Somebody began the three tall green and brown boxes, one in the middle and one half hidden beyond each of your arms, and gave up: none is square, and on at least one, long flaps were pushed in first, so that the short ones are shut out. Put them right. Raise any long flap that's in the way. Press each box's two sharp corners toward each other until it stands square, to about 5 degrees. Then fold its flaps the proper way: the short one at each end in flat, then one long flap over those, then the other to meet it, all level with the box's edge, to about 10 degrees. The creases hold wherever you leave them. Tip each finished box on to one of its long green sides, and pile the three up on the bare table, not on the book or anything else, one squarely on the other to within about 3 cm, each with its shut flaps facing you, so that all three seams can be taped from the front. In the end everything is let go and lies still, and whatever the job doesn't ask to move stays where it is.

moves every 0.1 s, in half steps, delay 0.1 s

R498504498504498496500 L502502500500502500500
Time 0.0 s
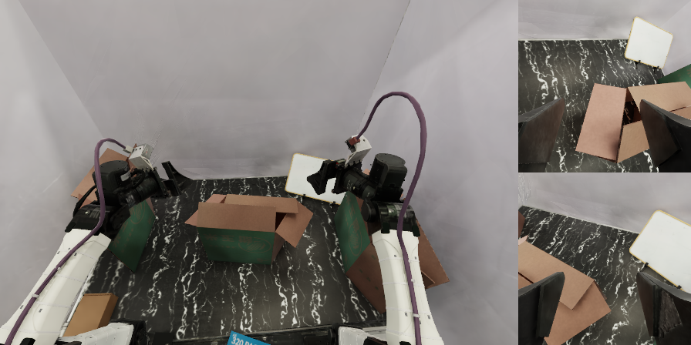C545 R551615361454522586589513544089 L443627364544529585585455472090

R494508494506494494500 L504504498498506498500
R491514487517488487491 L506508498496512496489
R485504481530482480491 L512514497496520494488
R480492476542476473487 L516520497494526494483
R476480476553470470492 L518522495495530492490
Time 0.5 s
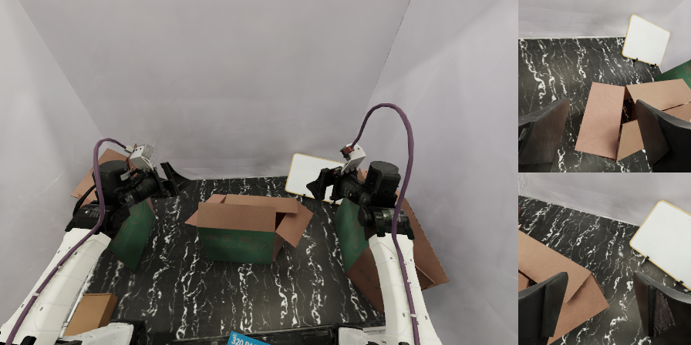C545 R551624360452524585588508547078 L444628363548530583583453469076

R475478480557468468488 L522518496495534492484
R475480482557466466492 L523516494497536492490
R475480484557464466487 L525512494499538492484
R475478484557466466492 L525510492501538490490
R475482480557466466487 L525508490503538490484
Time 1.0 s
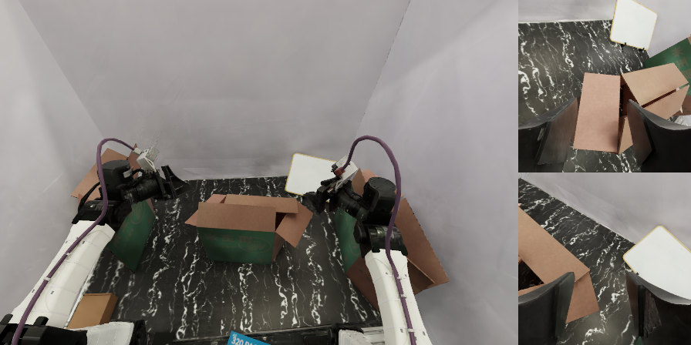C545 R548627357441513579577481561059 L447634363562532572574445460052

R474486474555466466492 L523506490503538490490
R470494468557466466487 L521506492503538490484
R469500461555466466492 L521508492501538490490
R465512455555466466487 L521506492503538490484
R464514453555466466492 L521500490505538490490
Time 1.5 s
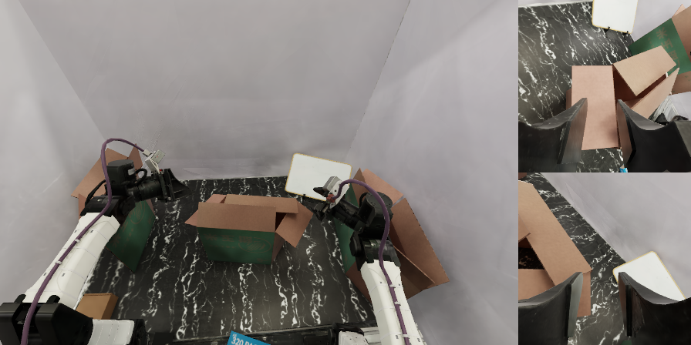C545 R543633352429506570560454565042 L450638363575531558563439452031

R462520451557466466488 L519496487505538488485
R460522453555468468493 L517492489507538489491
R461522457555468468490 L517490489507538489486
R463518461553468470494 L517486489507538489491
R468504469542472475500 L513482487507530491495
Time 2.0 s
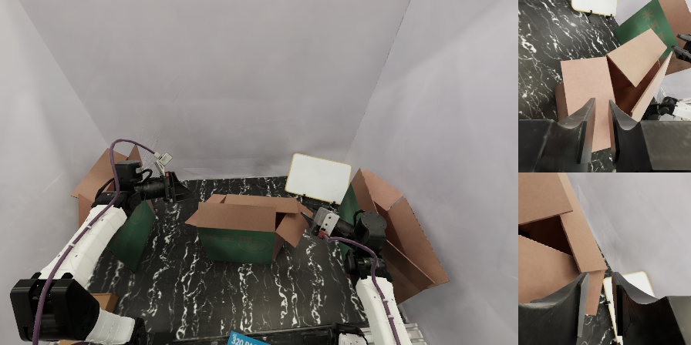C545 R539641345419503559540429558026 L453643362586528543550434443007

R472504474542474477500 L511484485505530490500
R472504476540474477500 L511486483505528490500
R474510478534476479500 L509484487505528490500
R475510482534474479500 L509488487503528490493
R477510484534474479500 L509488487501528488493
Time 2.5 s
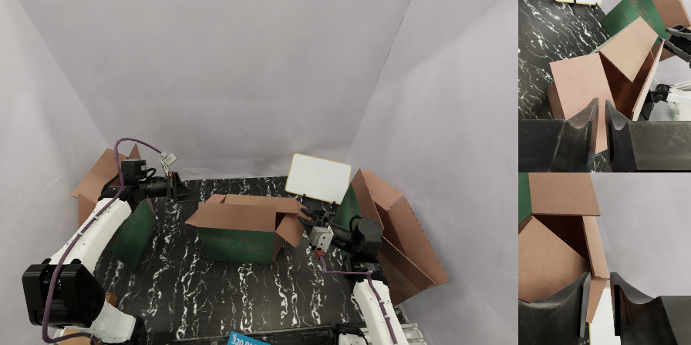C545 R536643342414503550524414546026 L455644362591526532541432439003

R479516488530476480500 L509488485501526488500
R481518490530476480500 L511490483501528488500
R483518491530474478500 L511490483501530488500
R485516491521478484500 L509486485501526488500
R487512491517480487500 L510486481501524488500
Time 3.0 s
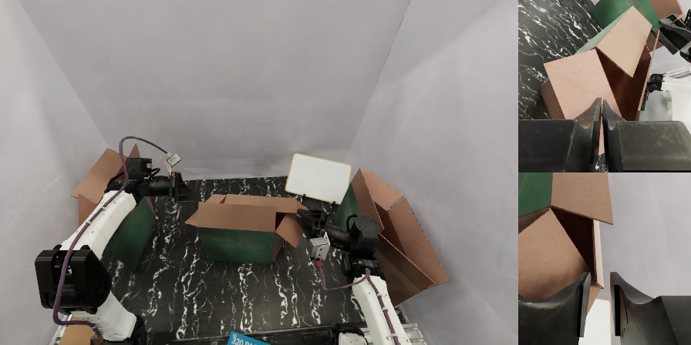C545 R534647342409506541508406532026 L456646362595524521532430436000

R489498491517484489500 L510486479499520488500
R491492493513486493500 L510478481503518488500
R492490493506490496500 L507476485503514490500
R492492493502492498500 L505474486503512490500
R492492493500492500500 L505474486503510490500
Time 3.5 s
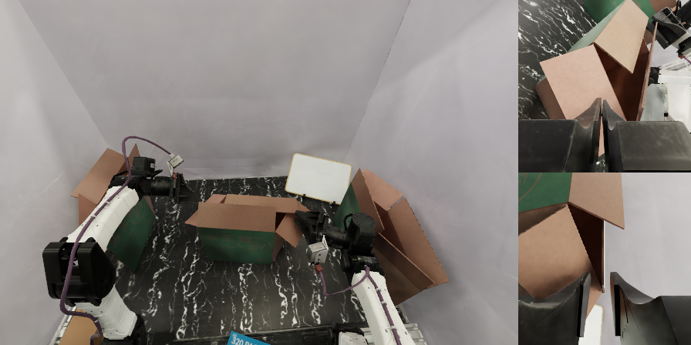C545 R533648342408508538502403526026 L456648361596523517528429435000

R494490494500492500500 L505476488503510490500
R494490494500494500500 L505480490503508490500
R496496496 L505484492500506494500
L502492496
L502496498
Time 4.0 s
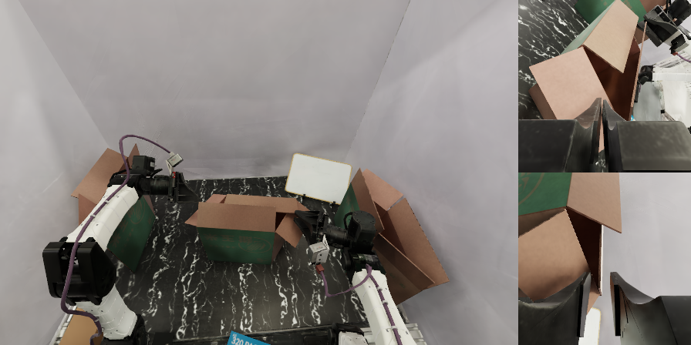C545 R533647341407508535501403525026 L456644360597519513523429433000

hold
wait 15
R500500506
R501502512 L500504500
R502506526502500500494 L502506498
R503508538502500500494 L506506496
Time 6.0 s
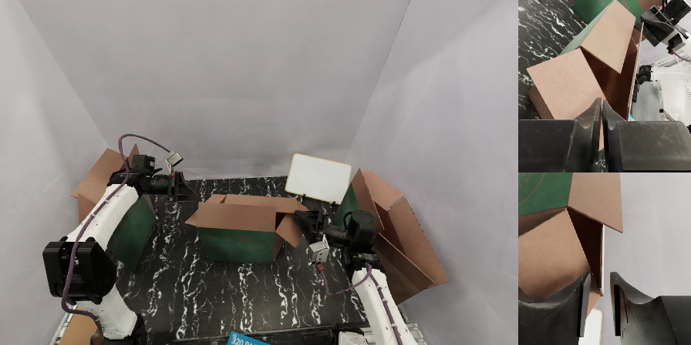C545 R533647342407508535502403526024 L456644360597518513522429433000

R503508544502502500491 L508506495
R501504544504502500495 L511500493
R499498532504502500490 L515496489
R498494524504502500493 L517492485506498500500
R501492514502502500491 L524488478508498501500
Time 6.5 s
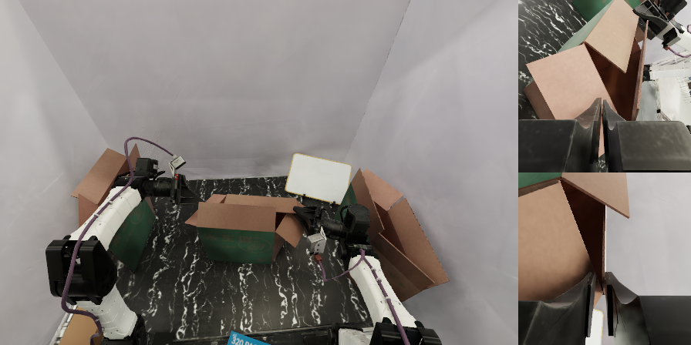C545 R533650349406508534502403526009 L458649359597519512522426437000

R499494508 L528484474510498501500
R500496504498502502493 L530480476514498501500
R500496504494502502500 L525482482514498501500
R498490504484504503500 L515484491514496503500
R496486506474504502500 L506484496516496505500
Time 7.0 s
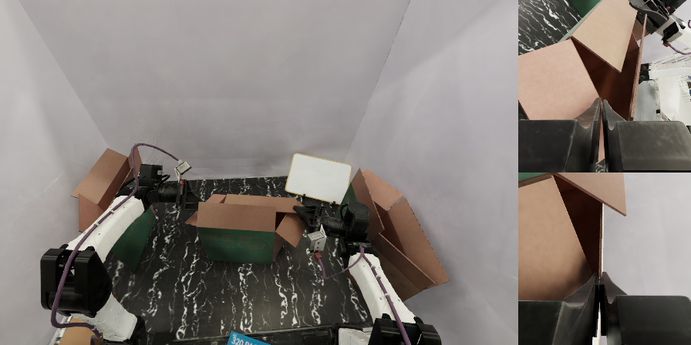C545 R533649350406508534502404527002 L463649355597519512522427436000

R492480505460506503498 L498482500517496509500
R492480505450508504498 L494478496519498512500
R493490508439508505498 L492468493523498514500
R493496508435508505498 L491458493525498514500
R495498508433510507498 L491454491525500516500
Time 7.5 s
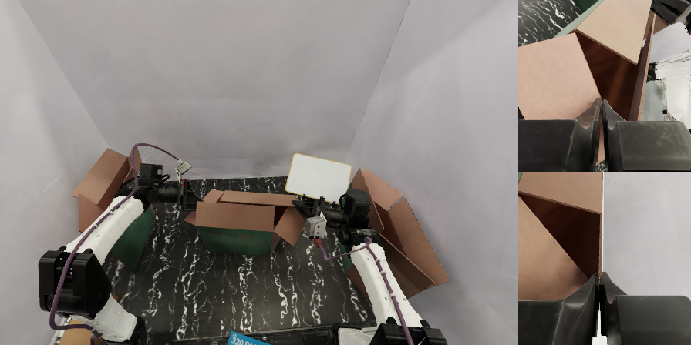C545 R531641353407513533504412547002 L463649355596524514527431433000

R494502504429508506498 L489452491527500516500
R492504501429508506498 L489452489527500516500
R492504503427508508498 L487460489525500516500
R492508501427508508498 L487462485523500514500
R492510501427508508498 L485458483525500514500
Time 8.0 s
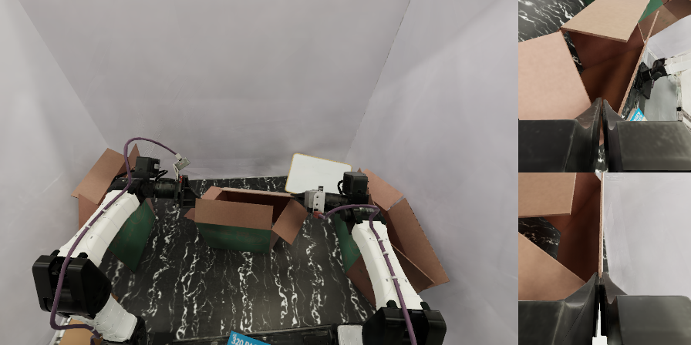C545 R530637357407520531510432573002 L461644355594530516532439427000

R492512501425506510498 L484456479525500514500
R492514499425506510498 L482452475525500514500
R492518497423506510498 L482450473525502514500
R490518495423506512498 L482452471525502514500
R489520493421506512498 L481456464525502514500
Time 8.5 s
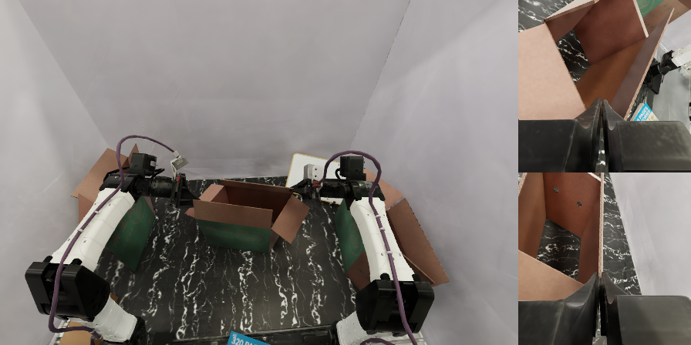C545 R530634362407525527515460590002 L459641352592536518536447423000

R489522493419506514498 L479460460525500512500
R489524489419504514498 L477462456525500512500
R487526485423504514498 L475464460525500512500
R488528479429502512498 L477474466519500510500
R488528473433502513498 L478484472515500509500
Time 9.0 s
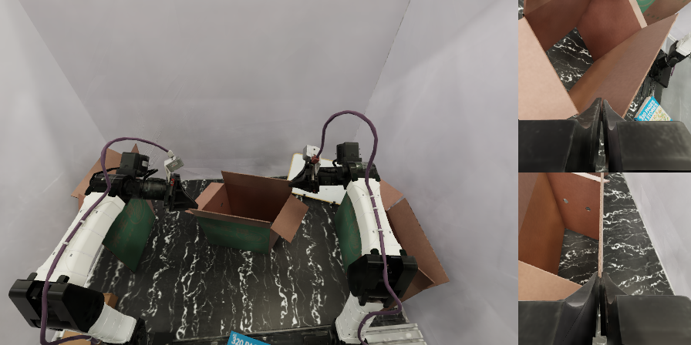C545 R530634367407528523520485597002 L457637346590539521538458418000

R488528473435500513498 L480488476513498509500
R488530473435502513498 L480490476513498509500
R488532473435502513498 L482490477513498507500
R488532471437502513498 L482492477513498507500
R488532471437500513498 L484496479511500507500
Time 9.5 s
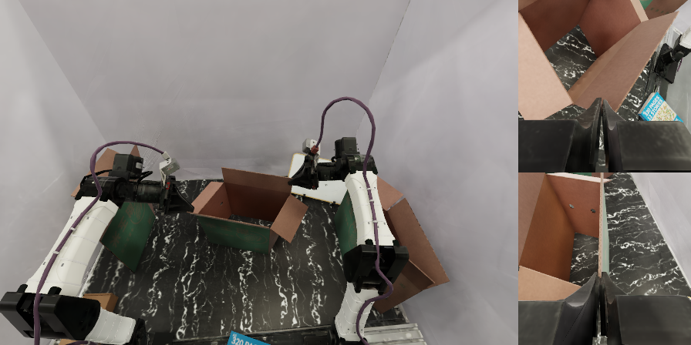C545 R529633369406528521521499598002 L455636343588541523539463416000

R488534471443500512498 L485496485510500505500
R488534469447498510498 L487496489508500505500
R489534465451498510498 L489498491506498504500
R489534465453498508498 L491496491506498502500
R491536467455500509498 L491496493506498502500
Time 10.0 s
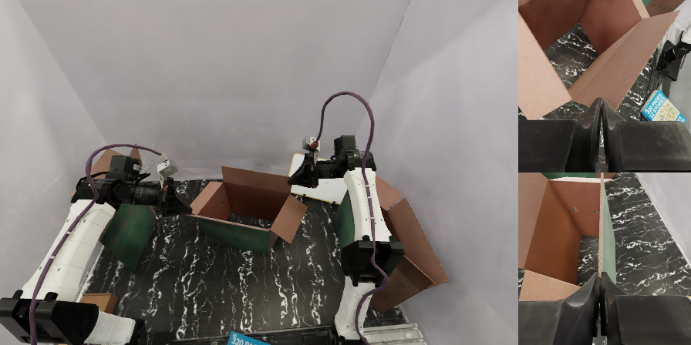C545 R529633369406528519521505598002 L454636342588542523539465415000

R491536467455500509498 L491494493506498502500
R491536467455500509498 L492494495506500502500
R491536465455498509498 L496496496
R491536465455498509498
R491536465455498509498
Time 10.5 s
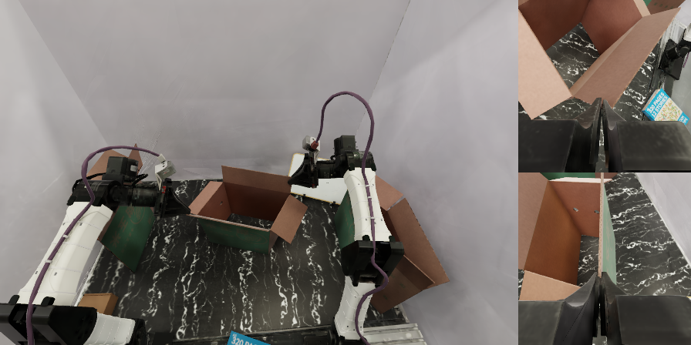C545 R529633369406527519522505598002 L453635341587542524540467414000

R491536465455498507498
R491536465455498507498
R491536467457500507498
R492538469459500507498
R492540471459500507498
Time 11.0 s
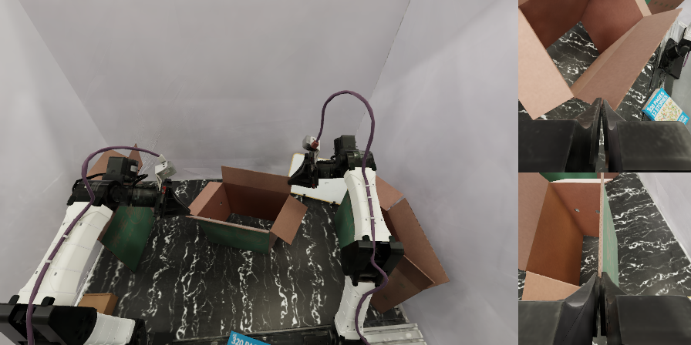C545 R529633369406527519521506598002 L453636341587542524540467414000

R491538467457500507498
R491536465455500507498
R491536463455500507498
R491536463456500505498
R491536461456500505498
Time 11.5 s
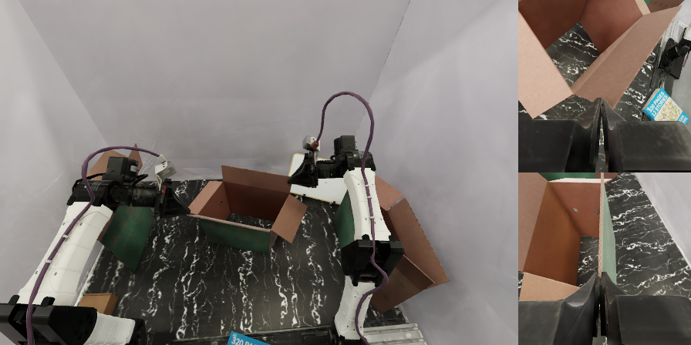C545 R529633370405526519521505598002 L453635341587542524540467414000

R491536463456500505498
R491536463456500505498
R491536463456500505498
R491536463456500505498
R493534467457500507498 L500500506
R494532473459502507498 L499498512
R497530488461504509498 L500496524
R502526504465506509498 L499500536
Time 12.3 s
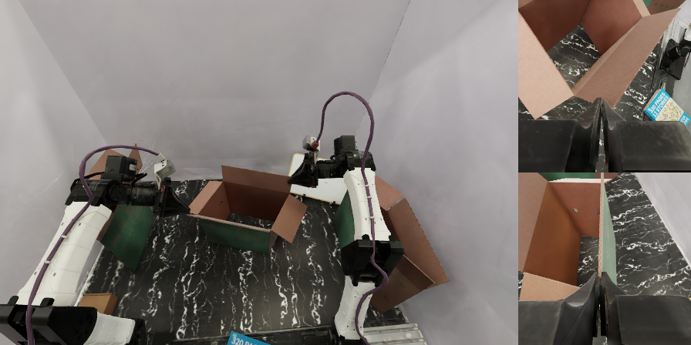C545 R529633370405526519522506597002 L453633342587542525540469414000

R505524516471506512514 L500502546
R508524529477508514500 L500504548
R506522525479506512500 L499504534
R506514525489504515494 L498504530
R506502523495502516492 L498504526
